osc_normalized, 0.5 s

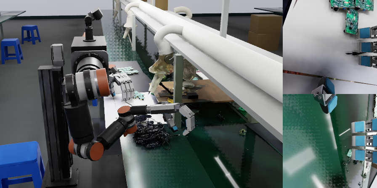R 414 -452 159, 17 -30 -94, -47 81 -34, 52, tips -100 -59 140, -108 -124 141, -83 -143 139, -56 -159 135. L 177 406 27, -6 7 -100, 76 -65 -9, 77, tips -102 55 141, -120 148 144, -93 165 142, -60 172 138. Camera 42 -1768 838, 13 93 -34, 99 -14 0

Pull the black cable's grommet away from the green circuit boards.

[0.000, 0.000, 0.000, 0.000, 0.000, 0.000, 0.24, 0.000, 0.000, 0.000, 0.000, 0.000, 0.000, 0.000, 0.000, 0.000, 0.000, 0.000, 0.000, -0.032, 0.016, 0.001, -0.001, -0.001, 0.004, -0.09, 0.000, 0.000, 0.000, 0.000, 0.000, 0.000, 0.000, 0.000, 0.000, 0.000, 0.000, 0.000]
